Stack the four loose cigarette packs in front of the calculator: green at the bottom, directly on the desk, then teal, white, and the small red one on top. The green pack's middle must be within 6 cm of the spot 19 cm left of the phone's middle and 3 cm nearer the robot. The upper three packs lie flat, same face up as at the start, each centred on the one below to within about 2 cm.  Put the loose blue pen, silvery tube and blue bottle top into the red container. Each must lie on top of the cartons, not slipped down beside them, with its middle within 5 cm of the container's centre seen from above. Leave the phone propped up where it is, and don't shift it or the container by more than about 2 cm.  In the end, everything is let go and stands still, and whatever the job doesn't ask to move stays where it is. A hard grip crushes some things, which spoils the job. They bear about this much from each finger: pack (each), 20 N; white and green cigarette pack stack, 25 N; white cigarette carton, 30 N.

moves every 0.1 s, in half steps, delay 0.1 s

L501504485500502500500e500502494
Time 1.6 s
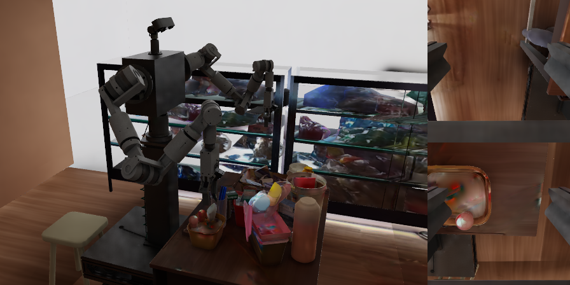C521 R496683569501600503465503406075e446648550 L582682794502600502468502405075e553650832

L497518441494506500500e498508473
L495532391491514499500e498512449
L484544341489520498500e497514424
L472548299484526498500e493514404
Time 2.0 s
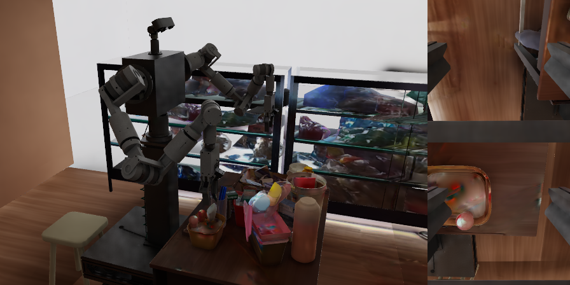C521 R496683569501600503465503406075e446648550 L581687778502600498460499408075e553652824

L456548266483532494500e487512387
L433544245481538488500e480506375
L409536233477542485500e472502370
L388524234478546481500e462494367
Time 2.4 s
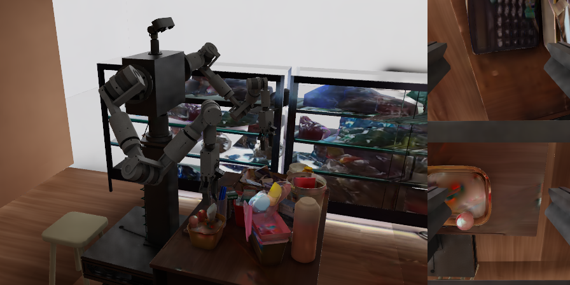C521 R496683569501600503465503406075e446648550 L571698727507598484438492422075e550653801

L366512245475548480500e455486370
L354498264474546478500e450482380
L345490291476546477500e447478390
L351482323477544479500e447476407
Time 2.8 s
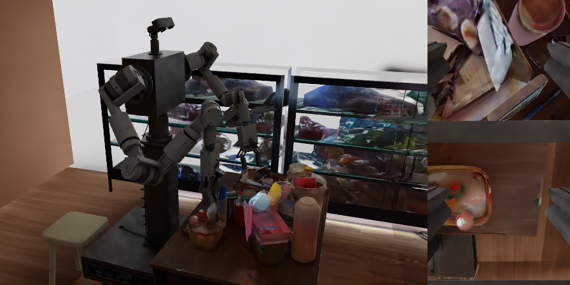C521 R496683569501600503465503406075e446648550 L539700669515591461411495455075e540650773

L366478363479536484500e453480428
L395480405485526489500e463484448
L433486447491516493500e477490468
L471492479496506500500e491496488
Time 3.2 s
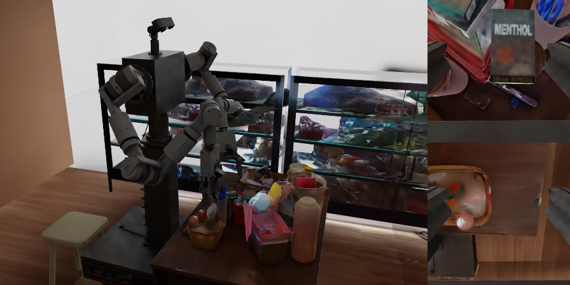C521 R496683569501600503465503406075e446648550 L519697648514585449403500474075e533646760

L492496495
L494496496
L492496497
L493498498
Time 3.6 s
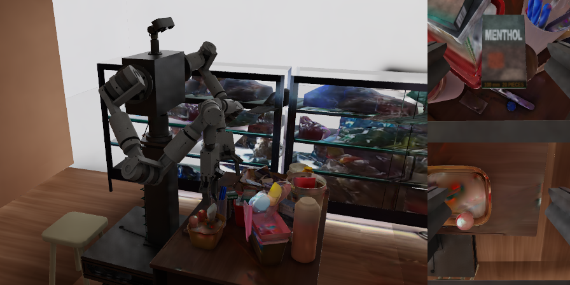C521 R496683569501600503465503406075e446648550 L518697647514584448403501475075e532646759

L496498500
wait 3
L499512496
L498522490
L498524490e511486496
L498526490e517482494
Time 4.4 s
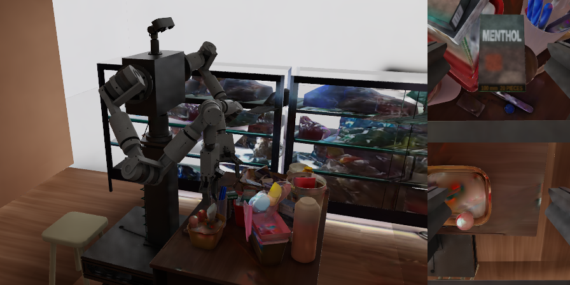C521 R496683569501600503465503406075e446648550 L517700646514584448403500475075e532646759

L502524489
L498524490
L496524491
L498526494e511486496
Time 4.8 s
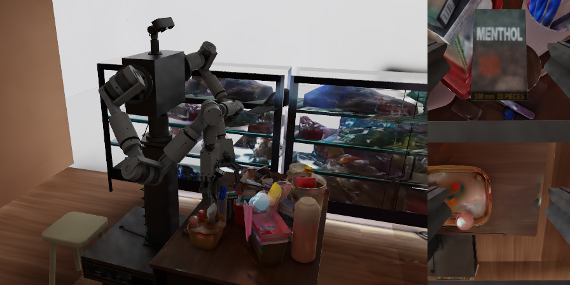C521 R496683569501600503465503406075e446648550 L517705644514584448403500475075e533644758

L499526498e518484497
L504514499
L502510499499500498495
L498516501500500500495
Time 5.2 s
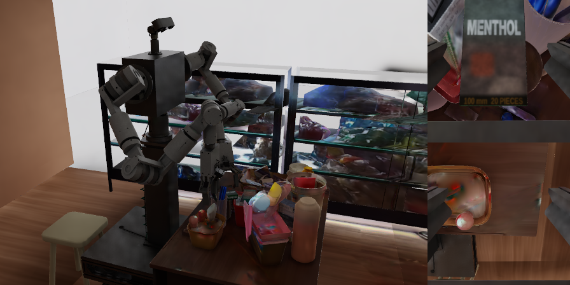C521 R496683569501600503465503406075e446648550 L516709643514584447403500475075e534643758

L500514500500500500495e514486497
L500510500500500500495e517482494
L504504499499502498495
L500500500500500500495
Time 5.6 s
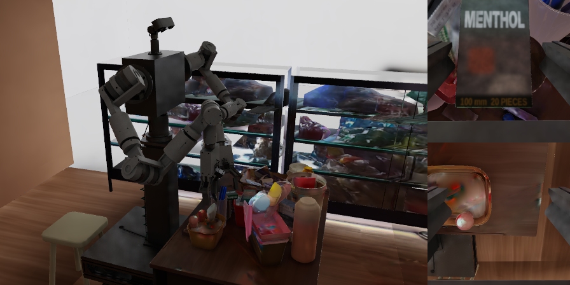C521 R496683569501600503465503406075e446648550 L516712643514584447403501475068e536641758

L500500500500500500495
L500500500500500500495
L500500500500500500495
L500500500500500500495
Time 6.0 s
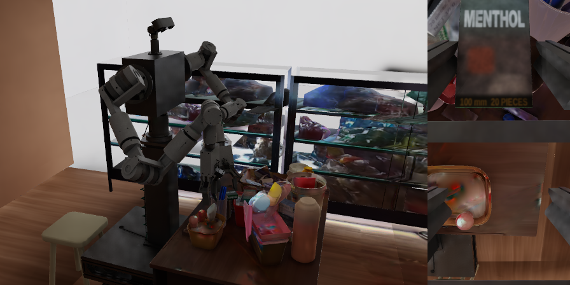C521 R496683569501600503465503406075e446648550 L516713643514584447403501475061e536641758

L500498500500500500495
L500500500500500500495
L500500500500500500495
L500500500500500500495
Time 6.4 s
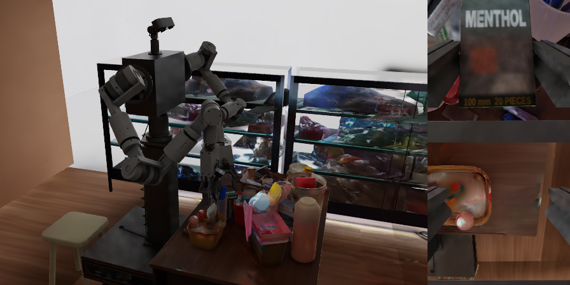C521 R496683569501600503465503406075e446648550 L516712643514584447403501475054e536641758

L500500500500500500495
hold
hold
hold
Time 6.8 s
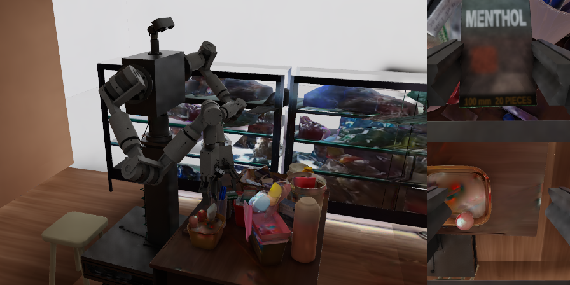C521 R496683569501600503465503406075e446648550 L516712643514584447403501475050e536641758

hold
L502482512
L502462523
L497448548500510500500
L489440573500520500500e567478547
L486442587500524500500e573476556
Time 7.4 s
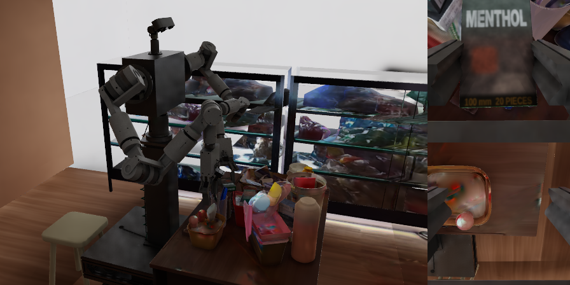C521 R496683569501600503465503406075e446648550 L515703651510584446402500481050e543640763

L485442589500528500500
L483442590500528500500
L481442591500528500500
L482448586500528500500
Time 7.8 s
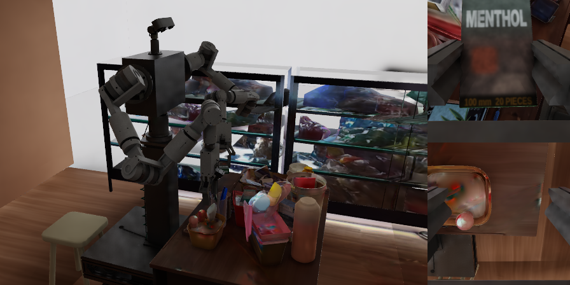C521 R496683569501600503465503406075e446648550 L509689673497584446400500506050e557635776

L484450581500526500500e533490552
L489462560502518499500e516500537
L492476541500510500500
L495488521
